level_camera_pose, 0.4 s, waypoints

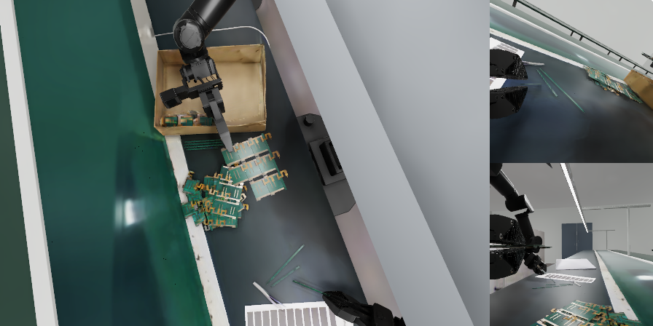R -41 598 161, 36 0 -93, 0 100 0, 3. L 235 725 -246, -87 31 38, 45 80 38, 7. Camera 766, 0 98 20, 100 0 0
R490649290536500407500600500003 L559681189413531538545580538007

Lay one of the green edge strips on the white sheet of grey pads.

R490649290535500406500600500001 L565680186413531538545581538015
